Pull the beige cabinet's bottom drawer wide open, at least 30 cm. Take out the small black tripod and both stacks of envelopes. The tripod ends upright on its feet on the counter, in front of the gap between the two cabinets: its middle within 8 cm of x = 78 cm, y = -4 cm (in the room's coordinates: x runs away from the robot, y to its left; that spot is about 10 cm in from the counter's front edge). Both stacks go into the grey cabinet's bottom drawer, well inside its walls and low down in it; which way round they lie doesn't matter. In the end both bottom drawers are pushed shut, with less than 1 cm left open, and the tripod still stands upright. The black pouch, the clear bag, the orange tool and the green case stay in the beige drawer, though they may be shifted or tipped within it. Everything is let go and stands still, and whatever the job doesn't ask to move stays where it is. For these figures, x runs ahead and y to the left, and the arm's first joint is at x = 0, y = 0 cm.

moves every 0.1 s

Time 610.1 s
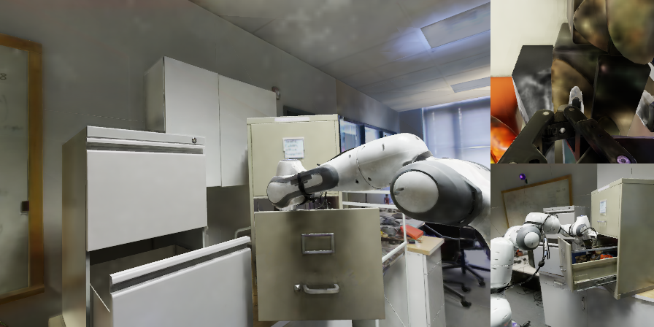C498 R530576484490595529401489500051e591510358

R515523501497504494460
R515523501497504494460
R515523501497504494460
R515523501497504494460
R515523501497504494490
R515523501497504494490
R515523501497504494490
R515523501497504494490
R515518501497504494490
R515513501497504494490
R515508501497504494490
R515503501497504494490
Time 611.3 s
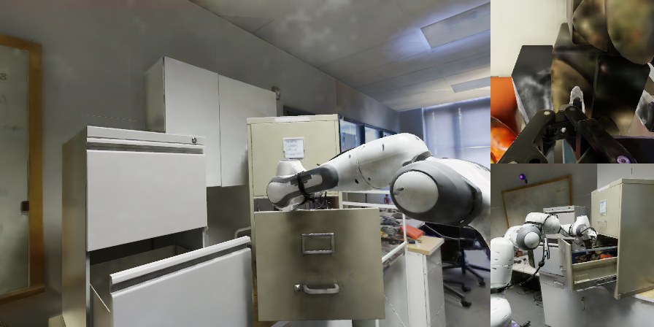C498 R530576484490595529401489501050e591510358

R516490500498504494490
R516478500499504494490
R516461500502504494490
R514446500505504495490
R514435499507504495490
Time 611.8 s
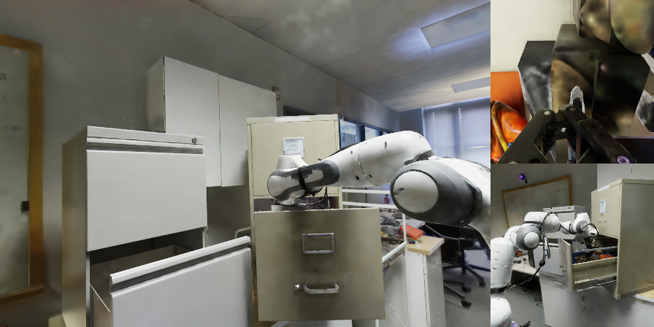C498 R532571484492596528400491501050e591510358

R515430496508504496490
R515429495508504496490
R514431494508504496490
R512449496506504496490
R510467497504504496490
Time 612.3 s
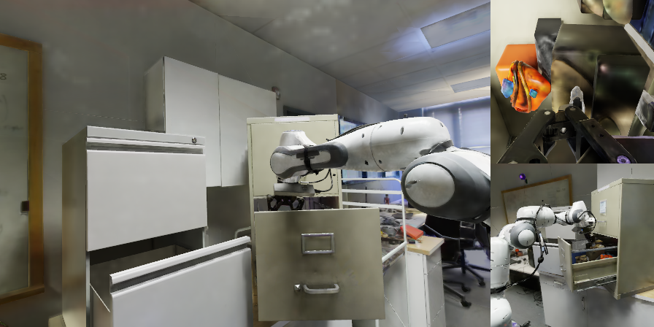C498 R535550482492593536400491501050e593507353

R508482499502504496490
R507490501502504496490
R506491501502504496490
R506490501502504496490
R504491500501504497490
